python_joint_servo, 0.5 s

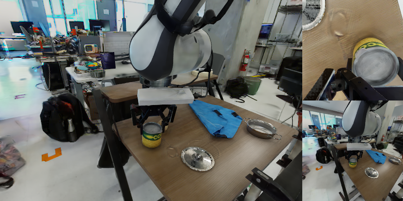R joints 28 53 -10 -95 14 148 29, 631 211 47, 0 2 -100, 32 95 2, 64. Camera 275 438 355, 77 -48 -42, -51 -86 3
arm.servo_j([0.482, 0.927, -0.177, -1.659, 0.249, 2.578, 0.498])
arm.gripper.move(0.064)

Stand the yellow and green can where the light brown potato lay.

arm.servo_j([0.488, 0.953, -0.186, -1.622, 0.239, 2.553, 0.529])
arm.gripper.move(0.025)
